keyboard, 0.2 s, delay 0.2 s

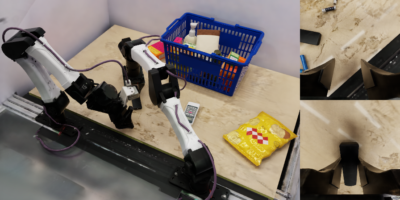R -69 935 1077, -3 97 25, 99 -1 16, 38. L -80 902 868, 76 58 29, 36 1 -93, 60. Camera 950, 0 68 74, 100 0 0

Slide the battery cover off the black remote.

R> d19 r2 s35 k2 e11 x38
